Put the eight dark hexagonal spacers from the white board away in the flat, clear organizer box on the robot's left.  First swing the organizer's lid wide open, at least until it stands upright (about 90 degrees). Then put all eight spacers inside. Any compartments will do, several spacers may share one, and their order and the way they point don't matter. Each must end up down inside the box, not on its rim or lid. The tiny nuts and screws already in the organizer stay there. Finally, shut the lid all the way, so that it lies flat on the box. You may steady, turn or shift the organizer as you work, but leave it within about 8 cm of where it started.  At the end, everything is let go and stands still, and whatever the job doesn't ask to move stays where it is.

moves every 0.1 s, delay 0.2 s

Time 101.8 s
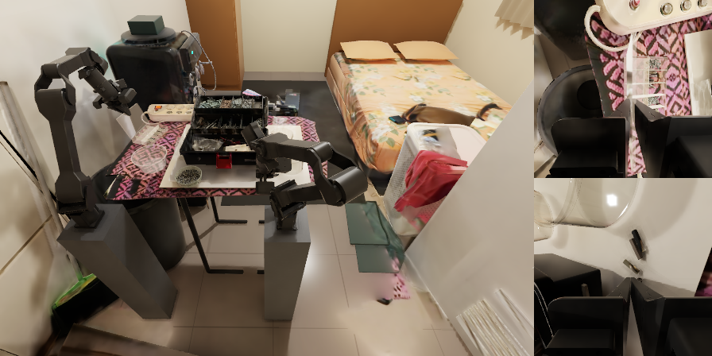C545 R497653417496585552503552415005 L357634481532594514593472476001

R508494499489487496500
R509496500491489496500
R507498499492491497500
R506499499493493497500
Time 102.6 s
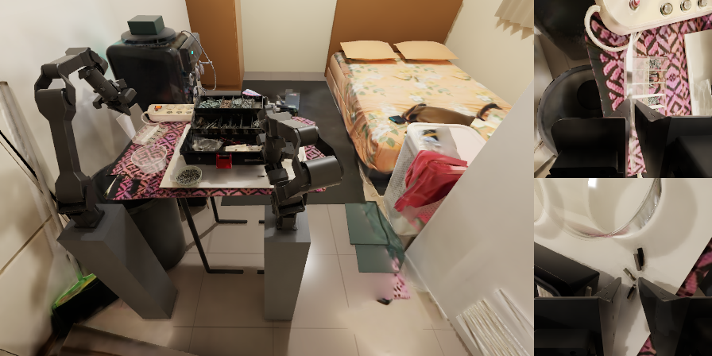C545 R502650416492595530528531409018 L357634481532594514593472476001

R505500500495495498500
R504499500495494499500
R504499500495495499500
R503500500497496499500
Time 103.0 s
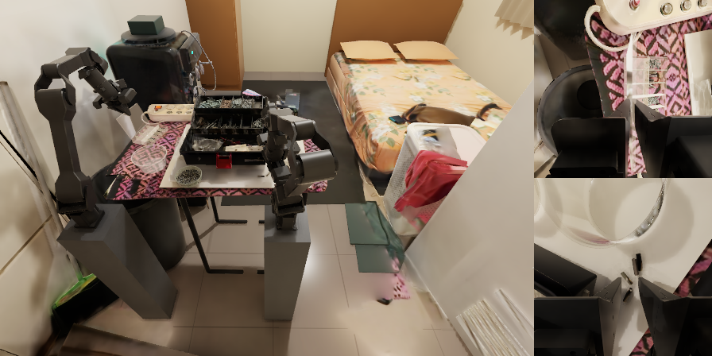C545 R503650416492597524534525409018 L357634481532594514593472476001

R503501499496495498500
R504501499494494498500
R505500500493493498500
R504500499494493498500
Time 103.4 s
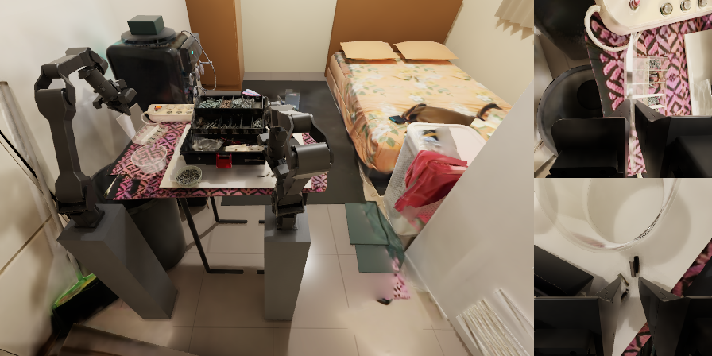C545 R505650416492598517540519410018 L357634481532594514593472476001

R503502499494493498500
R503503499493492497500
R502502500496495498500
hold
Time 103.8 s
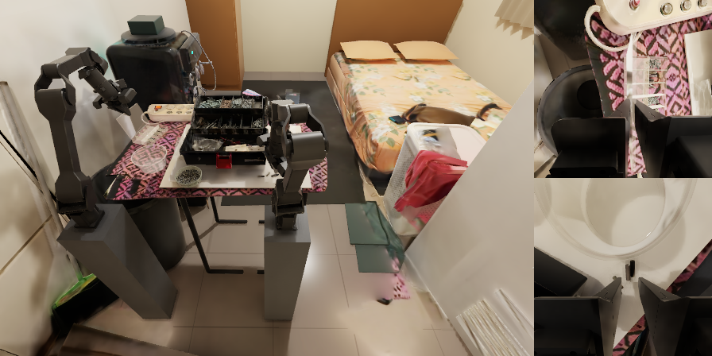C545 R506650415494600508549510414018 L357634481532594514593472476001

hold
hold
hold
hold
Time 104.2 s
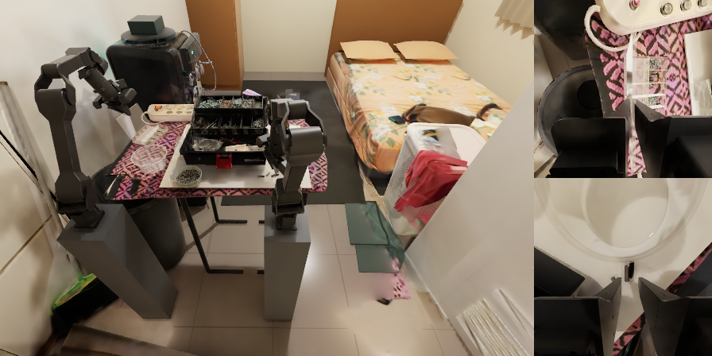C545 R506651415495600505553507415018 L357634481532594514593472476001

hold
R501504500
R502508501500499500500
R502510501
R501510501
R500509500
R500507500
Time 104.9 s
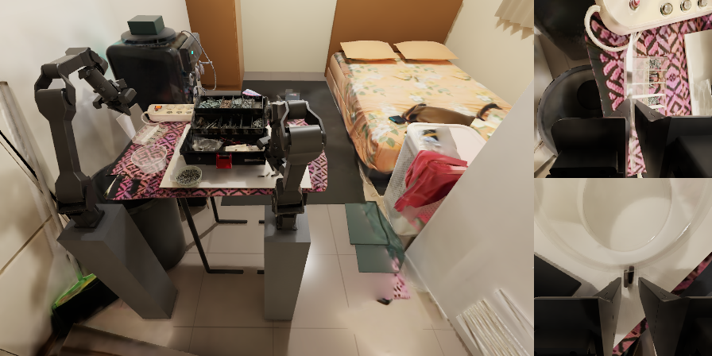C545 R507654416495600506553508416018 L357634481532594514593472476001

R500505500
R500504500
R500503500
R500502500
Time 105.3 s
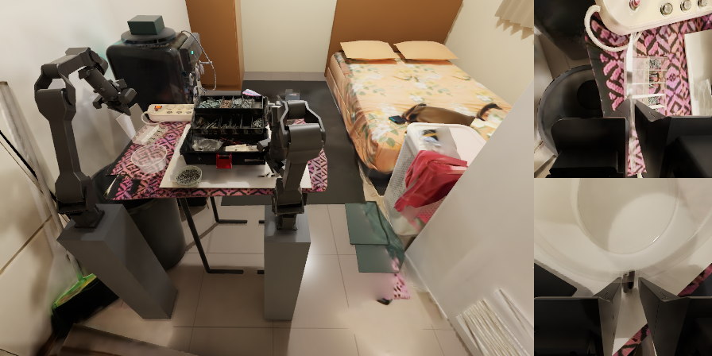C545 R507656416495600506553508416018 L357634481532594514593472476001

R500501500500499500481
R500501500499499500481
R500501500500500500492
R500501499500500500492
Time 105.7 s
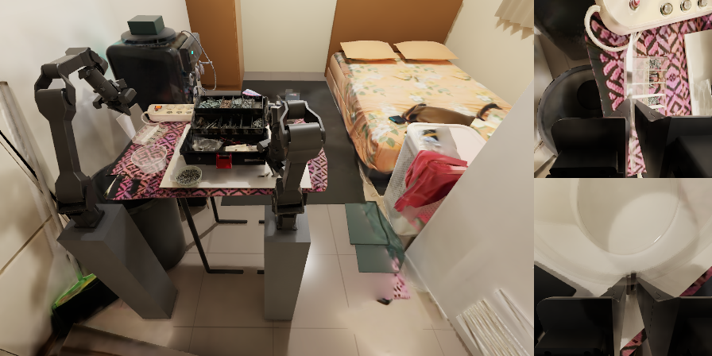C545 R507656416495600506553508416008 L357634481532594514593472476001

R500500499499500500492
hold
R500495499
R501491499
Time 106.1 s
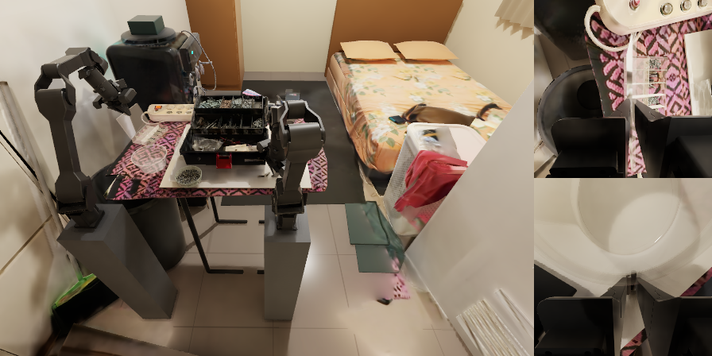C545 R507656416495600505554508416008 L357634481532594514593472476001

R500486499
R500484500
R500486500
R500486500501498500492
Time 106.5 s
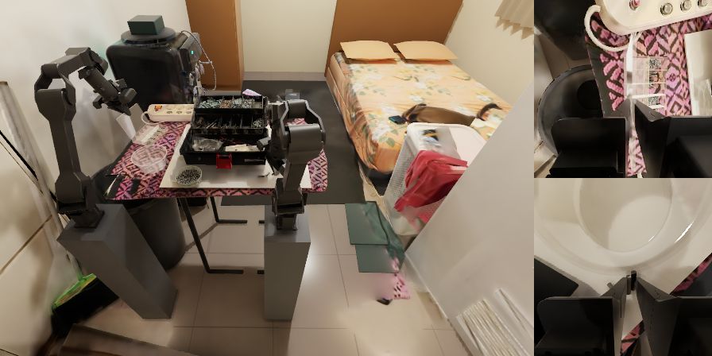C545 R507653415495600504554507416008 L357634481532594514593472476001

R500485500501496500492
R499484500501494499492
R498484500502492499492
R498484499502490499492
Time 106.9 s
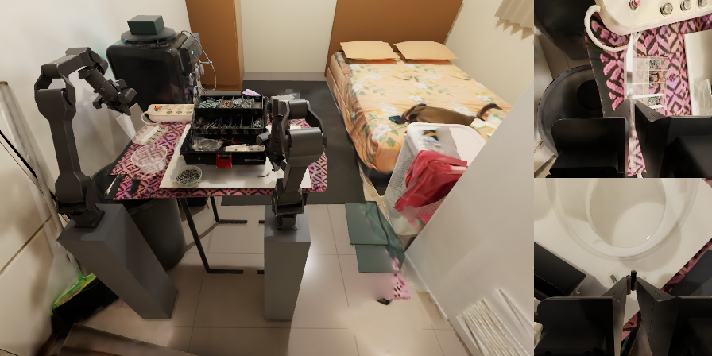C545 R507648415495600505556507418008 L357634481532594514593472476001

R499484499502489499492
R499489500501493499492
R498489500501494499492
R497487500501492499492
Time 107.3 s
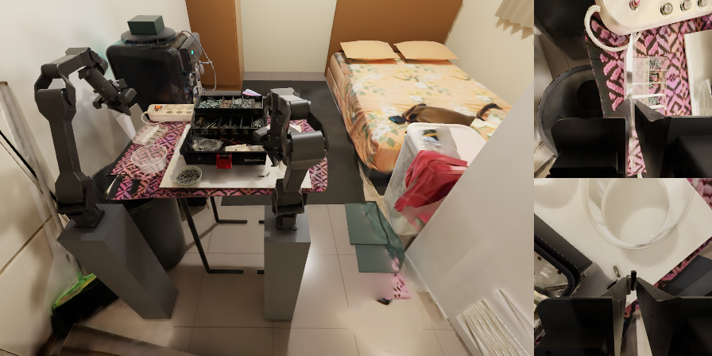C545 R506642415494600506567508426008 L357634481532594514593472476001

R497484500502490499492
R498489500501493499492
R497490500501493499492
R496487500502491499492
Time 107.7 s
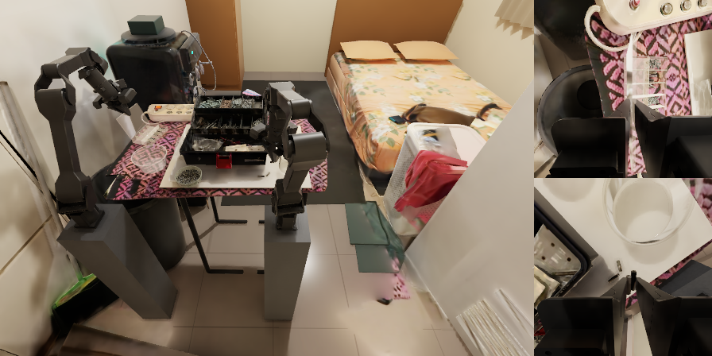C545 R505638415495600507575509434008 L357634481532594514593472476001

R495485500502489499492
R497490500501493499492
R496490500501493499492
R494488500501491499492
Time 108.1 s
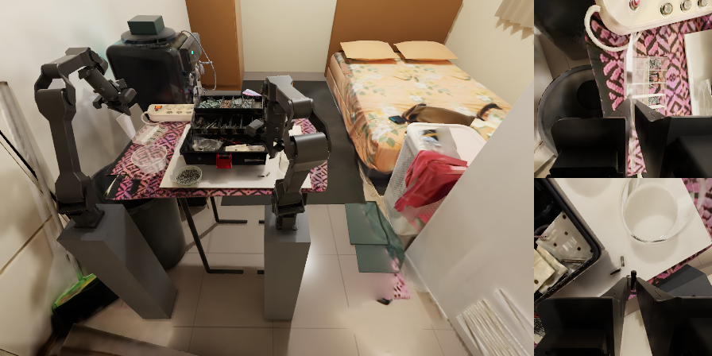C545 R503633415495600508582509444008 L357634481532594514593472476001

R493485501502490499492
R495490500501493499492
R495491500501493499492
R492490500501491499492
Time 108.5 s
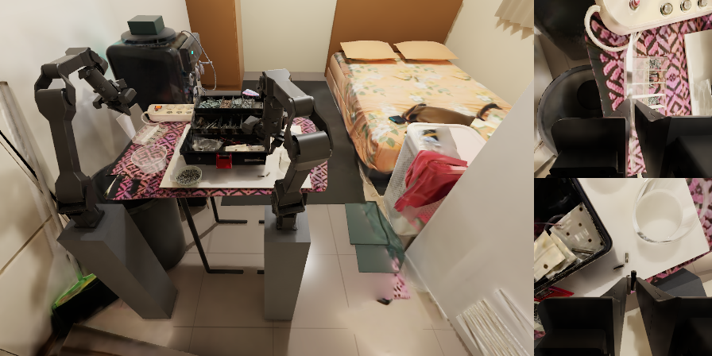C545 R501629415495599509588509453008 L357634481532594514593472476001

R491488500502489499492
R494492500501493499492
R493492501501494499492
R491491501501492499492
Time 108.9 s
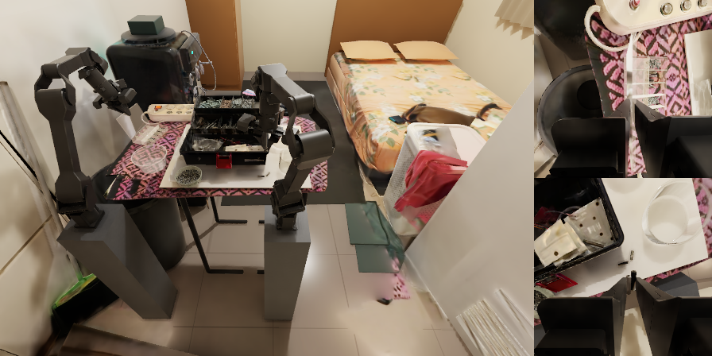C545 R498626415495599510593508464008 L357634481532594514593472476001

R489489501502490499492
R493492500501493499492
R495495501501496499492
R496497500500497500492
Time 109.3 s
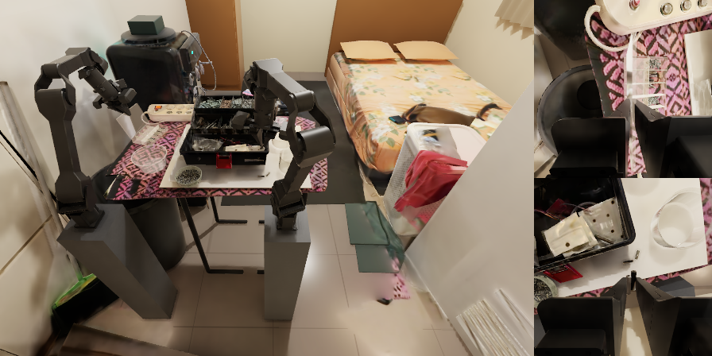C545 R495623415495599511596508474008 L357634481532594514593472476001

R496497500500497500492
R496497501501497500492
R496496501501497500492
R496496500501497500492
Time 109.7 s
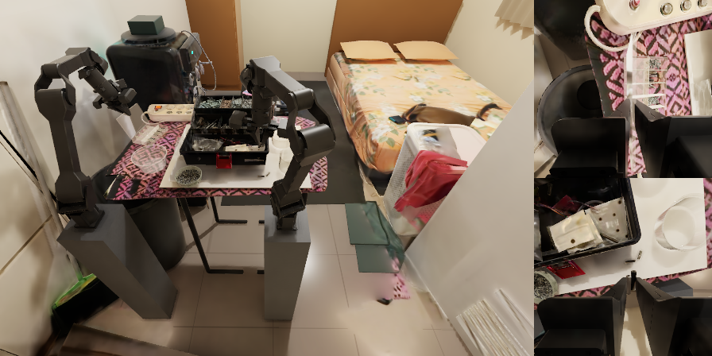C545 R494622415495599511597507478008 L357634481532594514593472476001

R496496500500497499492
R496496500500497499492
R496496501501497500492
R496497501501497500492
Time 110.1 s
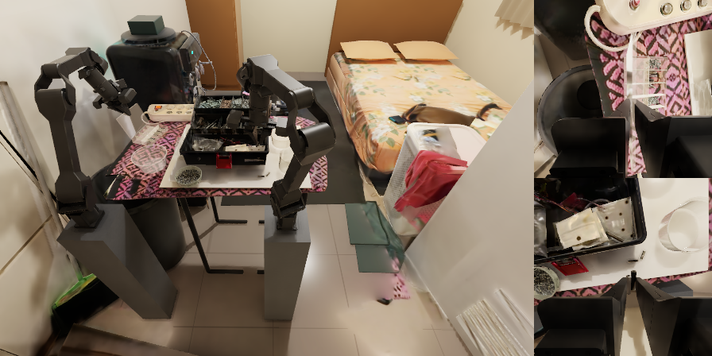C545 R492621415495599511598507483008 L357634481532594514593472476001

R496497501500497500492
R497497500
hold
hold
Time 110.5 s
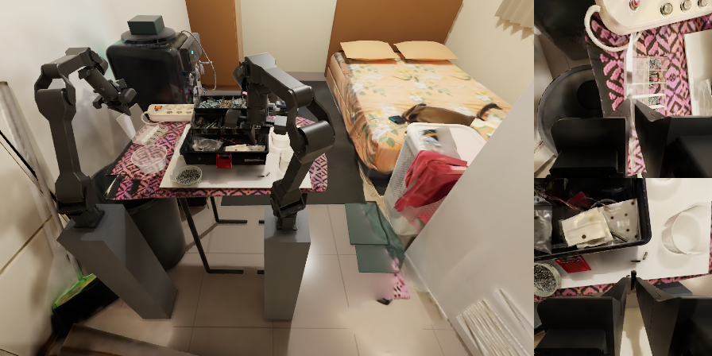C545 R490620415495599511599507487008 L357634481532594514593472476001

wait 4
R498500504501499500492
R490499515504496500492
R480497530507492500492
R468496544511488500492
R456495555514486500492
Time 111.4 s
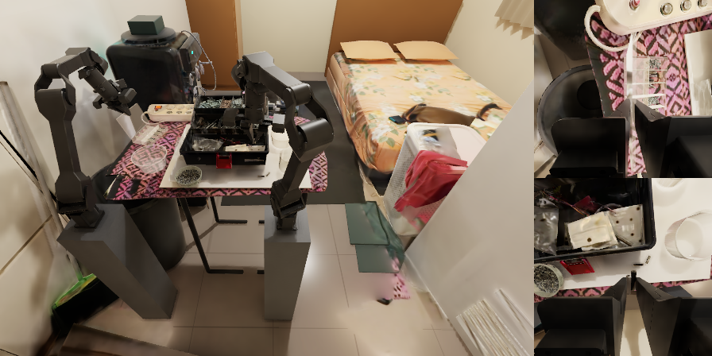C545 R487619419494599514599507491008 L357634481532594514593472476001

R444496563516484500492
R433499567518482500492
R424503567520481500492
R414506564522481500492
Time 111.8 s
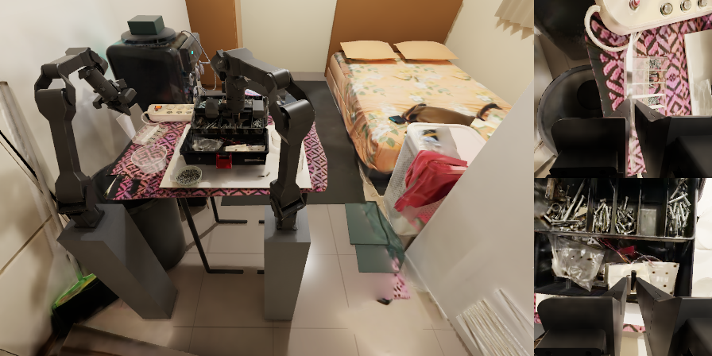C545 R468619441489595531599507513008 L357634481532594514593472476001

R408510558522481500492
R405514549522482501492
R406518538521483501492
R410520528520485501492
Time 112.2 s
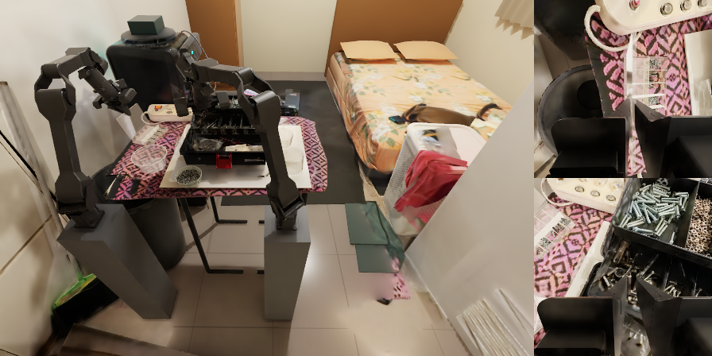C545 R433624465477582552591500541008 L357634481532594514593472476001

R416522517519487502492
R426522509518489502492
R437521503515491502492
R450517499512493502492
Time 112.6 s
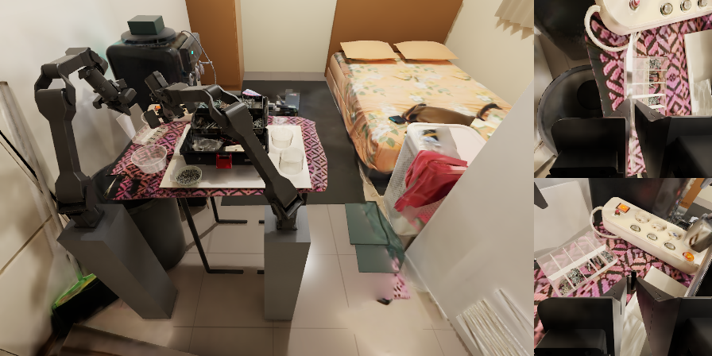C545 R398635474462566565581489558008 L357634481532594514593472476001

R465513498509495502492
R480507498506497501492
R493503500
hold
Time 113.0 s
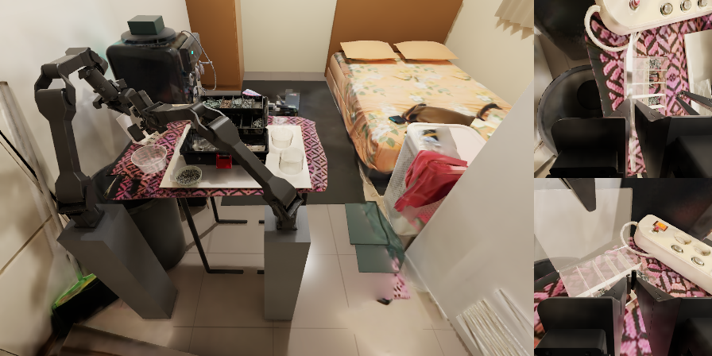C545 R380643473454554570575481564008 L357634481532594514593472476001

hold
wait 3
R499504502
R498509503
R499511505
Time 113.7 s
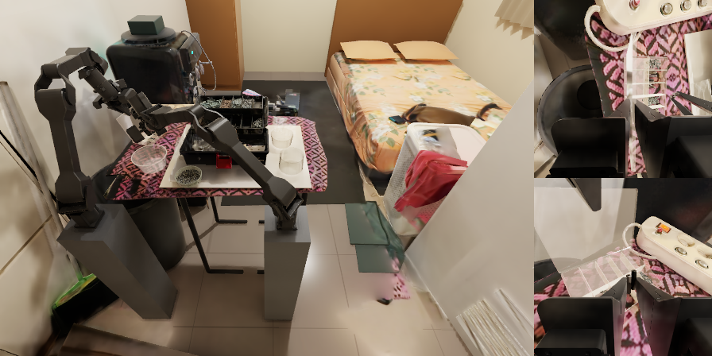C545 R379643473454553571575480564008 L357634481532594514593472476001

R499511505
R499506502
R498505501
R499506503
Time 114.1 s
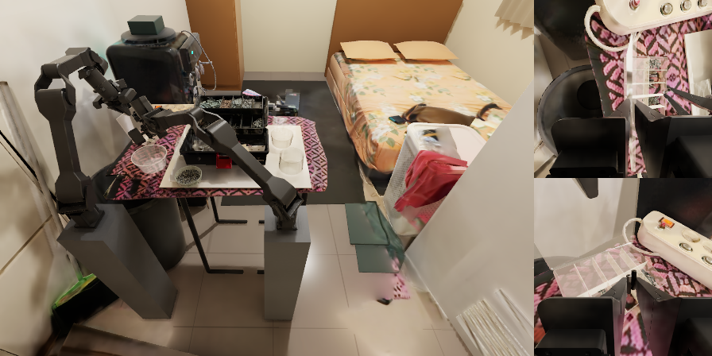C545 R379647475454553571575480563008 L357634481532594514593472476001

R499507502
R499505500
R500502501
hold
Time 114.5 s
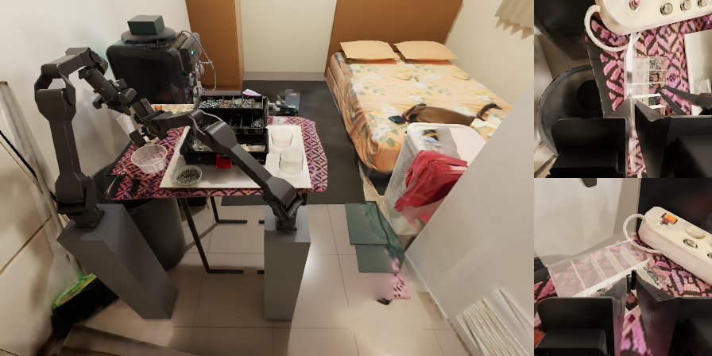C545 R378650476454553571575480563008 L357634481532594514593472476001

R500501500
R500500500500500500514
R500500500500500500513
R500500500500500500512
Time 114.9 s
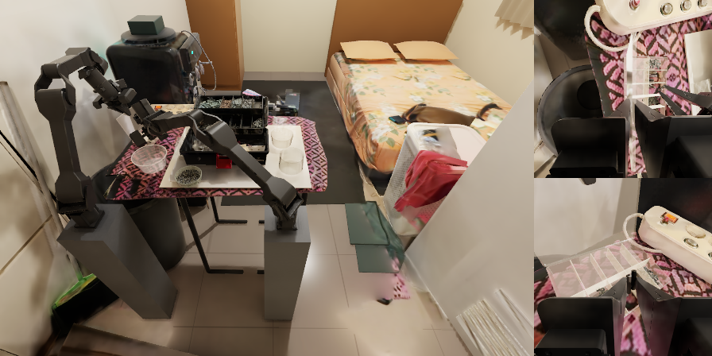C545 R378650476454553571575480563008 L357634481532594514593472476001

R500499499
R501494499
R501488496
R501488497
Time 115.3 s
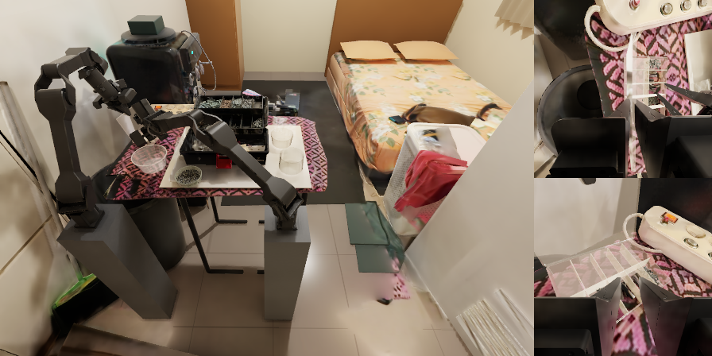C545 R378650476454554571575480563020 L357634481532594514593472476001

R502489496
R503489495
R503489495
R501494497
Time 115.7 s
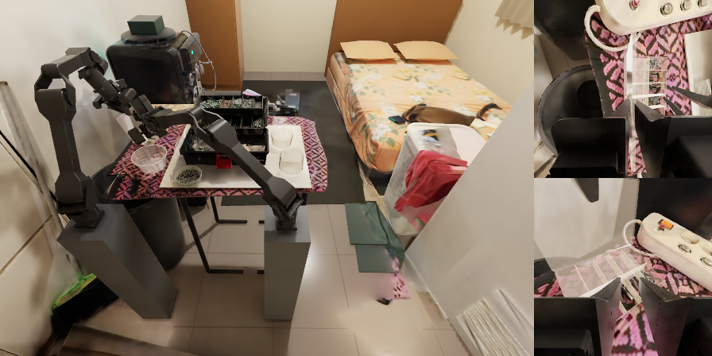C545 R379645475454553571575480564020 L357634481532594514593472476001

hold
hold
hold
hold
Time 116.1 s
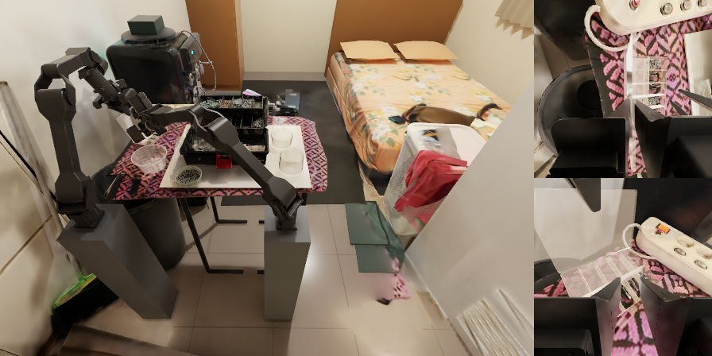C545 R379643473454553571575480564020 L357634481532594514593472476001

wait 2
R503499500499500500500
R511495502498501498500
R522490504496501497500
R535484505495502496500
R546481502493503494500
R558479500491504493500
